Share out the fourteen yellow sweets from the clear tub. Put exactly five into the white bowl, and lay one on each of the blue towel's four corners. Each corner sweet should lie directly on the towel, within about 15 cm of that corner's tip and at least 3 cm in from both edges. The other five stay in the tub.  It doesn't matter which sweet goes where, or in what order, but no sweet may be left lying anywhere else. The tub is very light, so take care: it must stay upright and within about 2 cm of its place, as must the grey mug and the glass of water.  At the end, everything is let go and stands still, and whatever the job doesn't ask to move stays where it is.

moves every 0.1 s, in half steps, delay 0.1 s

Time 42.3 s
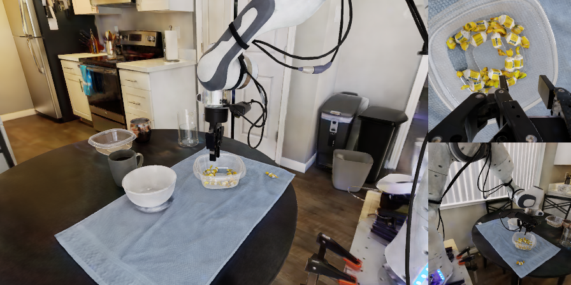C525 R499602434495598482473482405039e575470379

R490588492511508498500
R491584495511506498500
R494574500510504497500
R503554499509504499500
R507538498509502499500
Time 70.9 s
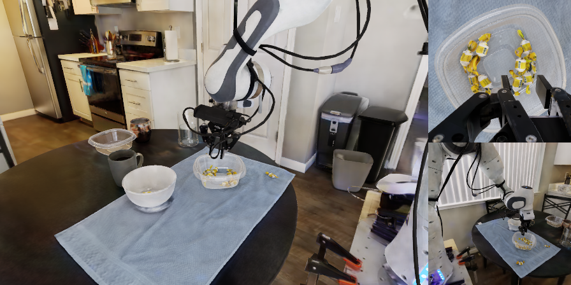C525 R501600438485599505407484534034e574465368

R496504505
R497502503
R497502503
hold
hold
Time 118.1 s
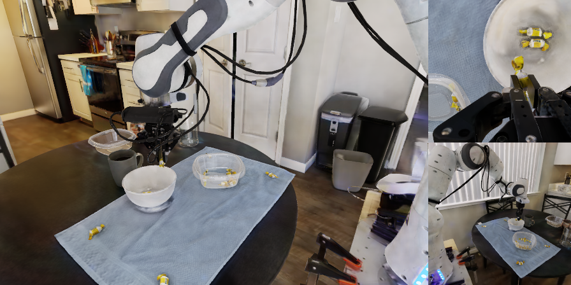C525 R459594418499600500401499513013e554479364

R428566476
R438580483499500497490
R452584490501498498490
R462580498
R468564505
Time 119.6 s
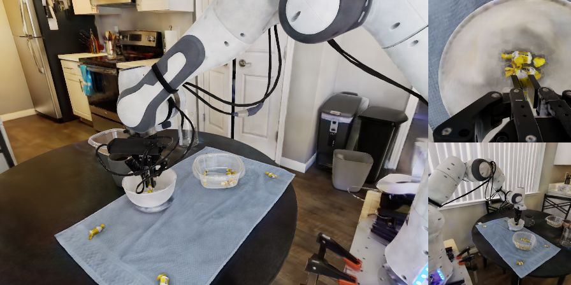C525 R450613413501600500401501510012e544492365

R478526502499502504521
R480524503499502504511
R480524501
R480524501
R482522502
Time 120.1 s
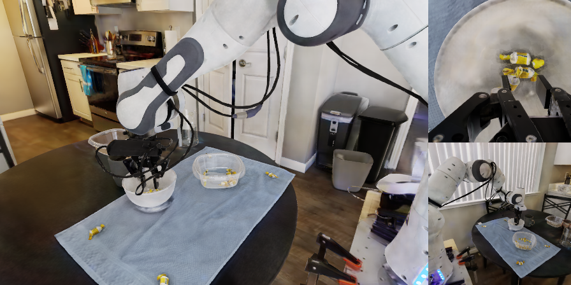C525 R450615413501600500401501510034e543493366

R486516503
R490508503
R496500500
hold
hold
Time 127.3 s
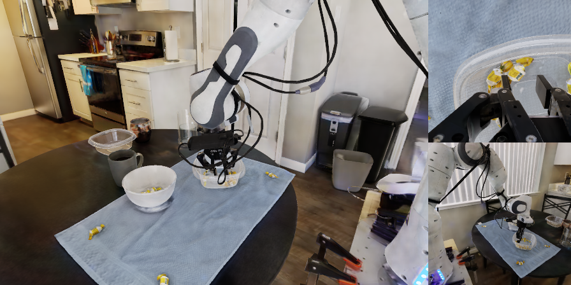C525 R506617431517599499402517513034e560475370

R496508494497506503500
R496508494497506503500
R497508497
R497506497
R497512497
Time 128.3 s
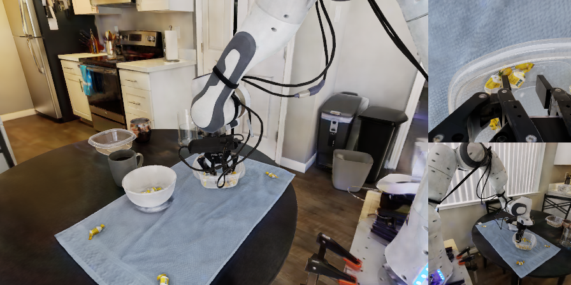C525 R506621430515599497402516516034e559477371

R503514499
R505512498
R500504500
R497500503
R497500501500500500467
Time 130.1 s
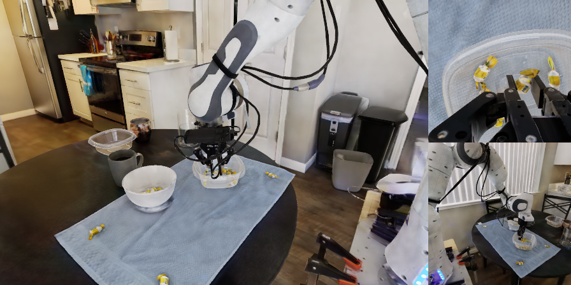C525 R501612432510599499402510516022e562473370

R480406486500498511490
R490440477499498508490
R497468473
R499480474497498503490
R496482477498498506490
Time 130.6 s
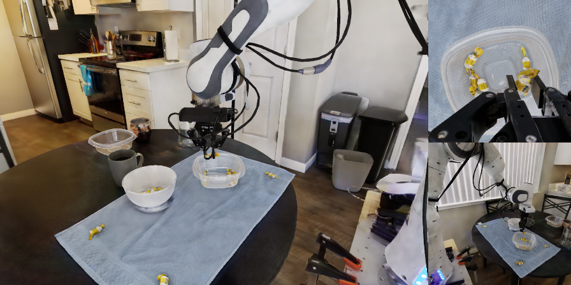C525 R495598433503600501401502516022e569468367

R495480479498498506490
R498480482
R502482484
R503486486
R505486487
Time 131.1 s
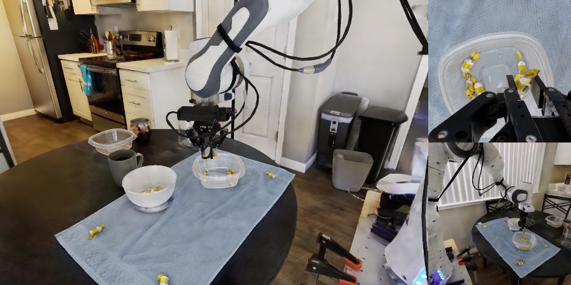C525 R494598431501600500401501517022e569467366

R505488487
R504488489
R504488489
R505490493
R504494495
hold
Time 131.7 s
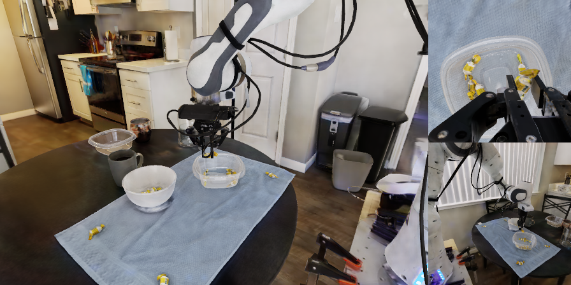C525 R494596430500600500401500516022e570466365

hold
R500504504
R500502506
R498502506
R499502504
R497502503
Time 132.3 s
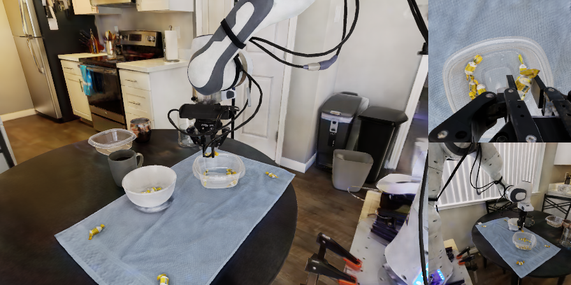C525 R495596429500600500401500515022e571466365

R497502503
R497502503
R497502503
R471502491500506500490
R446500479500510500490
R422498468500514500490
R410498461501516498490
R410500461499516497490
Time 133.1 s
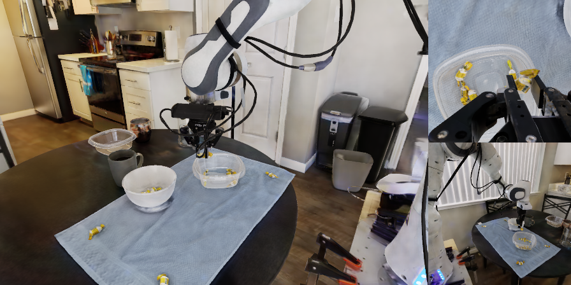C525 R488595426498600501402498518022e569467364

R411502459498516495490
R413502460496516494490
R410500461496516494490
R434502472496514494490
R434506472496514494490
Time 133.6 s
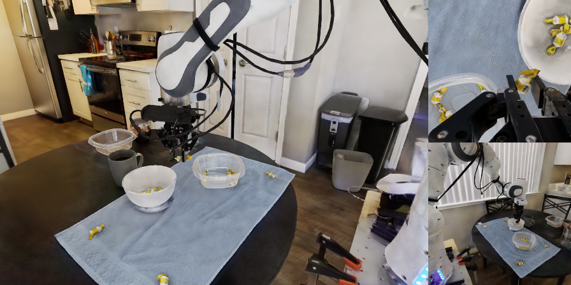C525 R472593418498600501403497525022e562471362

R431508469496514494490
R418510462496516494490
R437510469496512494490
R441532471498512495490
R445552475496514494490
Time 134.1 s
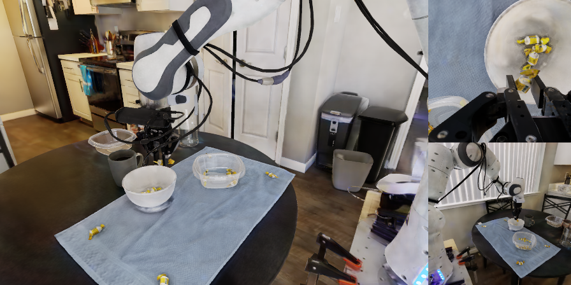C525 R459594413498600501405497531022e555476361

R449562476496516494490
R460572482496516494490
R472572489497516497490
R481568495497516497490
R484550498498514499490
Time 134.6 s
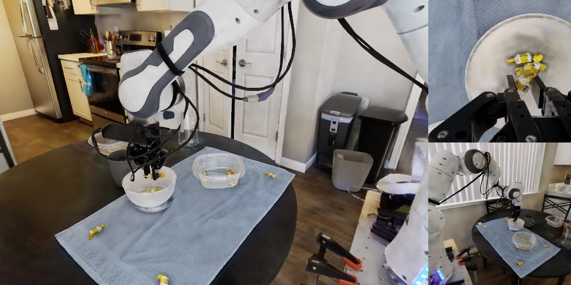C525 R453604409500600501407499537022e548483361

R485542499498510499490
R488534498498508499490
R489532496498506499490
R491530496
R491526496
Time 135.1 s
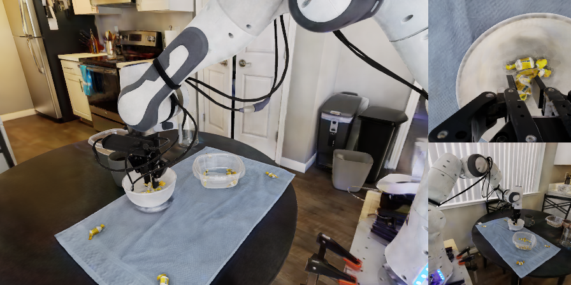C525 R452611409500600501408500539022e545488361

R491526496
R491526496
R491524495
R491520495497506501514
R491516495497506501514
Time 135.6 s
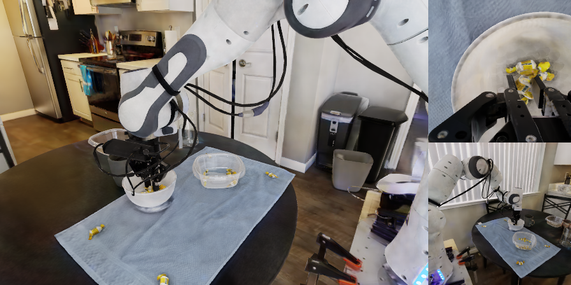C525 R452614410501600501408500539022e544489362

R491512495497506501514
R493510495497504501507
R493508495
R493510495
R494508498
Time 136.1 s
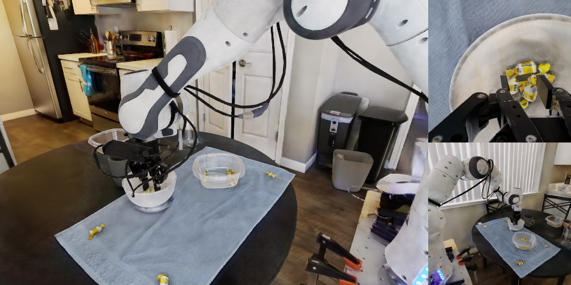C525 R452615409500600501408500540036e544490362

R496506500
R499504504
hold
hold
hold
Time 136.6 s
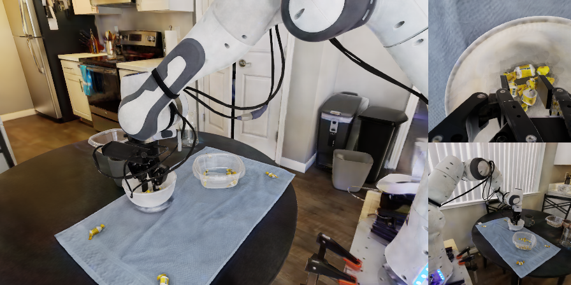C525 R451616409500600499409500542036e544491363

R501484498
R501470498
R506444500501502498500
R513422501
R542400508498506493500
R571388515495510490500
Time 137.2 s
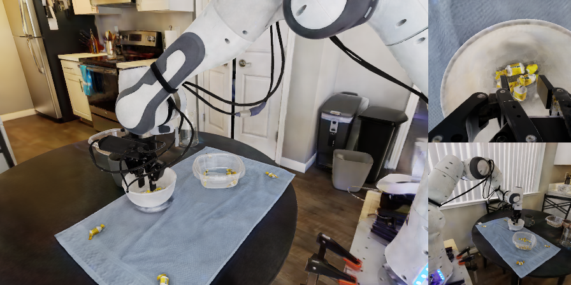C525 R449611410498600500409498542036e545489363

R599410526496512488500
R620436529496510488500
R627462526496510488500
R629480520496508488500
R630486518495508490500
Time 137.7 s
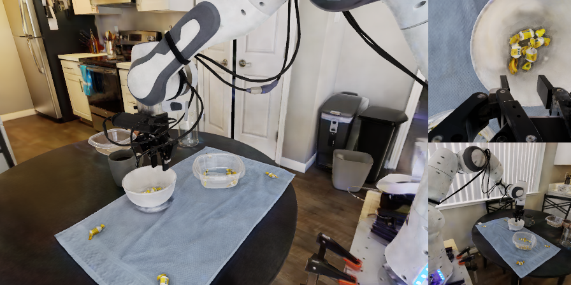C525 R460599417501600498413502549036e552480364

R624486518495506490500
R623486520495504492500
R622484522497504492500
R618484522496504494500
R618484522496504494500
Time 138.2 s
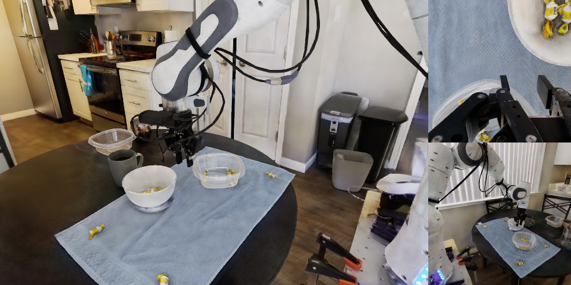C525 R478599423506600496417508555036e559475365

R616486521496504494500
R614488521497504497500
R607490518497504497500
R596492513497504497500
R582494510
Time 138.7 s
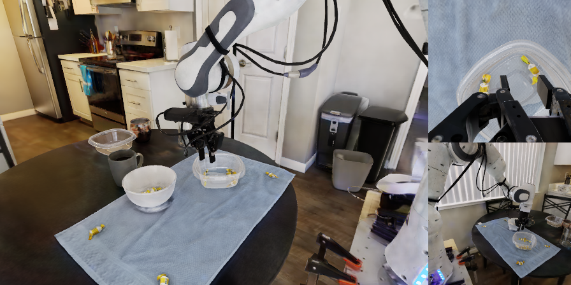C525 R495600429509599493421512560036e564471367

R568494507499500497500
R557492503
R549492502498500499500
R543492499
R540492501498500499500
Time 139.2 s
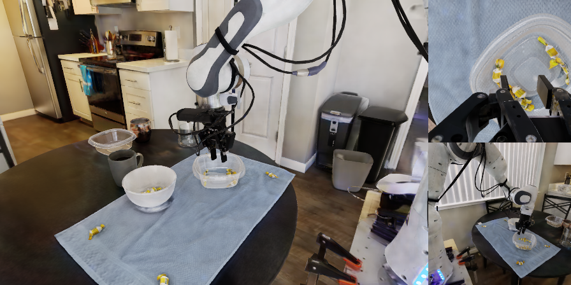C525 R504601432511599491423514562036e567469367

R539492500
R539492500498500499500
R539492500498500499500
R535490498
R529490496
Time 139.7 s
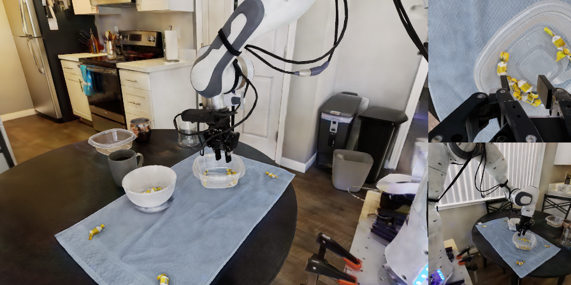C525 R507602434512599490425515564036e567469368

R524488492
R521488491
R521488491
R520486493
R518486492
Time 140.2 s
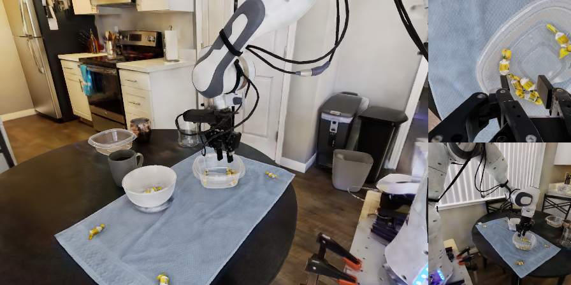C525 R509602434512599490425516564036e568469368

R511488494
R507492494
R501498496
hold
R497504501
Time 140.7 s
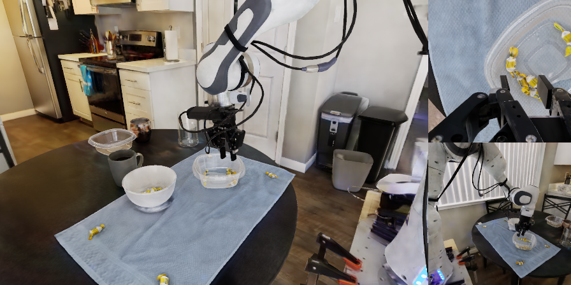C525 R511600432512599489424516563036e570467367

R496504505
R498504506
R498504506
R498504506
R499504504
R497504503
R497504503
R499528502
R499552502
R502574501
R501586496
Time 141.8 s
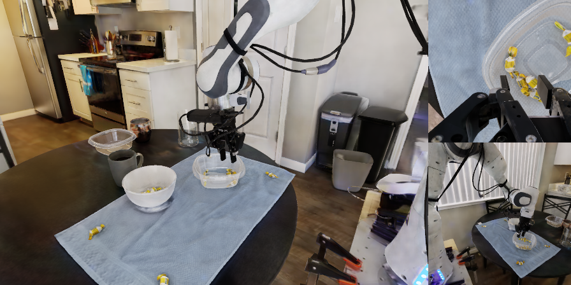C525 R511604433512599491424515563036e568468368

R498580493
R495568490
R499550487
R503534482496502505500
R500518483496502505500
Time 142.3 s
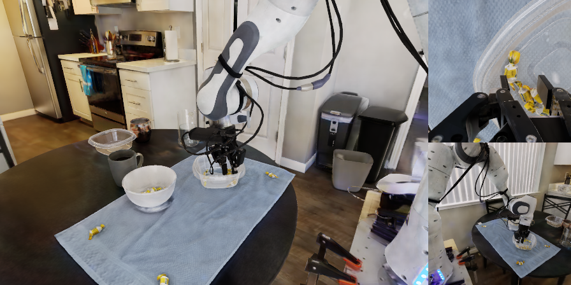C525 R513617433514599492424516563036e562474370

R499508485496502505500
R496502488496502505500
R494500487496502505500
R494500487496502505500
R494500487496502505500
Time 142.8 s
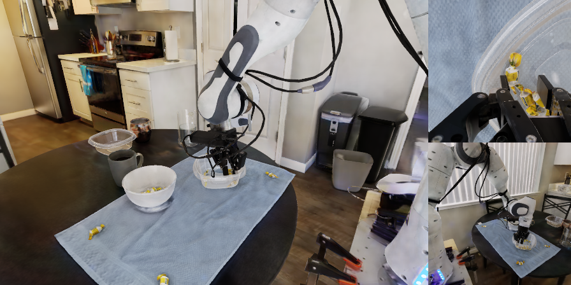C525 R514618432514599492424516563036e562474370

R497500490496502505500
R500498494
R501504496
R501510496
R501514496
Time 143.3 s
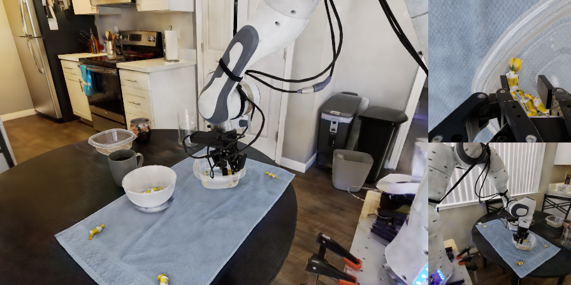C525 R513619431512599490424515564036e562474371

R501518496
R501522496
R503524497
R505524498
R505522498
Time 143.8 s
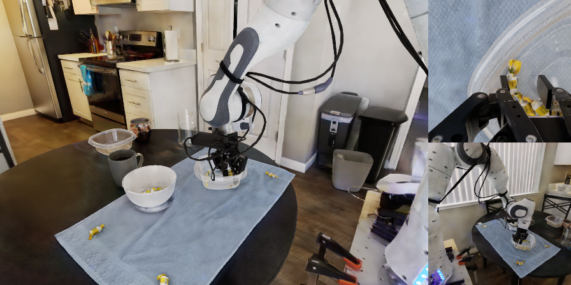C525 R514621430511599490424515564036e562475371

R501514503
R498508506
R498510506499500497464
R499510504499500497464
R499510504499500497467
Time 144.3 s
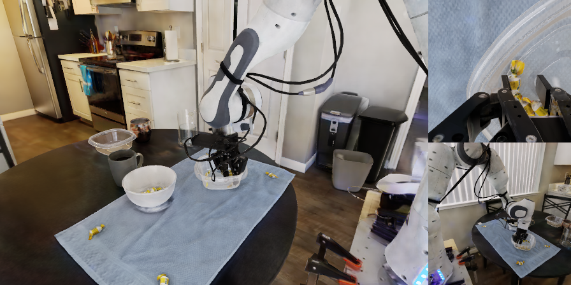C525 R514622430511599490424515564028e562475372

R499508504499500497478
R499508504499500497488
R499508504499500497488
R496492505499500497488
R493478508
R487448512501500498490
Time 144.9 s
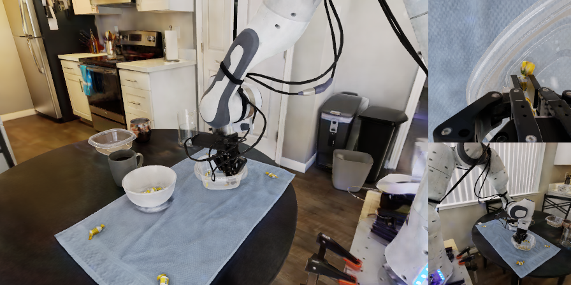C525 R513621431511599490424514564013e562474372

R483420515
R482388519507500505490
R483362521512500509490
R493366512516502513490
R502378501518502515490
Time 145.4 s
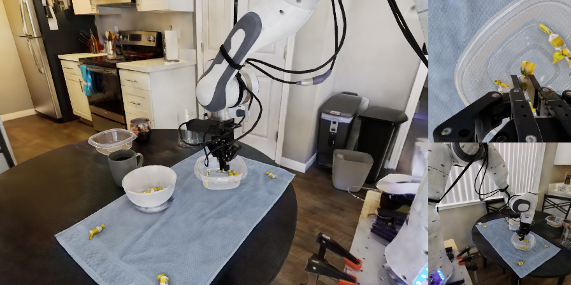C525 R507609436505600494423508563013e566471370

R513418488512502509490
R519452484509502505490
R518478486506502500490
R516490491505502498490
R513494494505502498490
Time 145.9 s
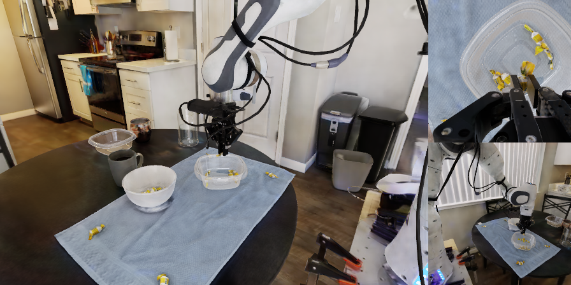C525 R507597435499600497423501563013e574464365

R512492496505502498490
R508490497
R506490496
R503490497
R503494499
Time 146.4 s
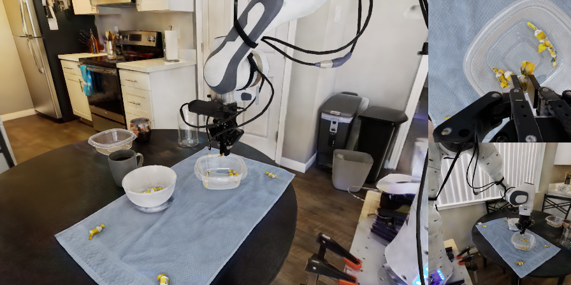C525 R508596435500600500423501564013e575464364

hold
hold
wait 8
R472502494
R446502484
R420504473
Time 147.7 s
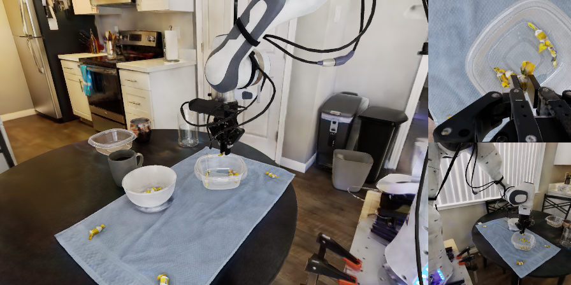C525 R508595434500600500423500564013e575463364

R403506469
R405508470
R406508472
R408508473
R404508471
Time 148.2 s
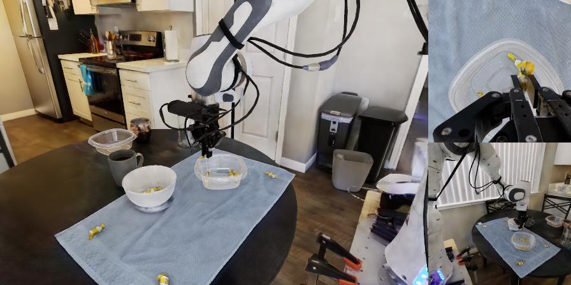C525 R492595428499600502423498563013e569466362

R401508468495502496490
R399508467495502496490
R400508466495502496490
R400510466494502498490
R400512466494504498490
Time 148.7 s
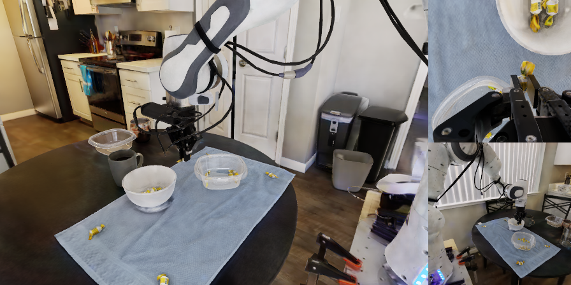C525 R475595422499600503423497563013e561471362

R400514466494504498490
R403532467493502495490
R407548468493502495490
R420556473493502495490
R440566479493502497490
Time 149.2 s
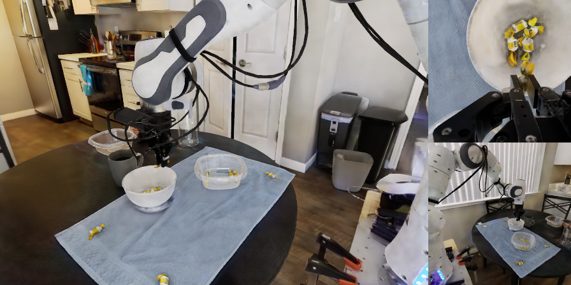C525 R459598417499600503423497563013e553479361

R457568483493502497490
R468564488493502497490
R476548491494504500490
R478542491494504500490
R482536491493502502490
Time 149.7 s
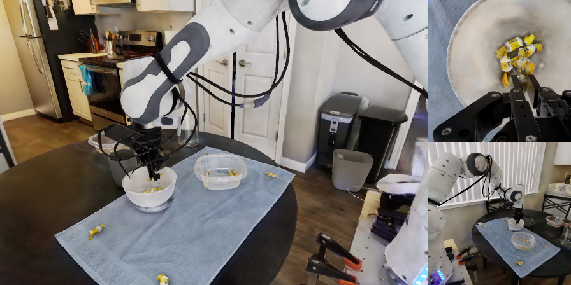C525 R454608415501600503423499563013e546487362

R482532491495502502490
R484532492495502502490
R484528492494502504490
R486528492494502504490
R487528491494502504490
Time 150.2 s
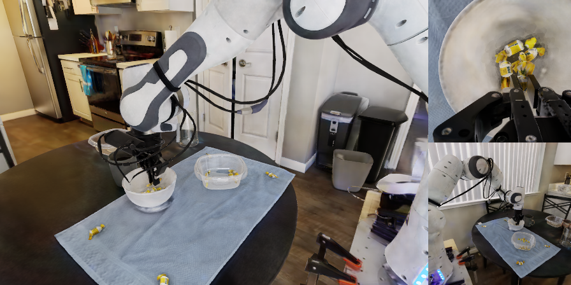C525 R453612415501600503423499564013e544490363

R487526491493502502490
R487522491493502502521
R486518492492502503521
R488514491494502504521
R488512491494502504511
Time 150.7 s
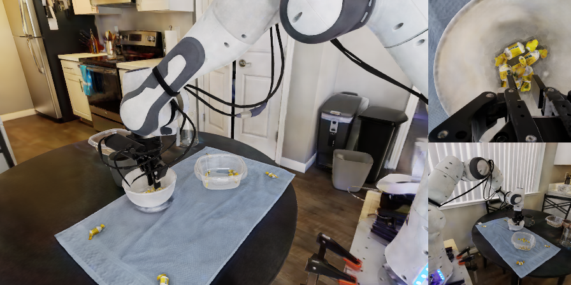C525 R453614415501600503423499564027e544491363

R488512491495502502500
R490512492493502502500
R491510495495500502500
R494508498
R496504500
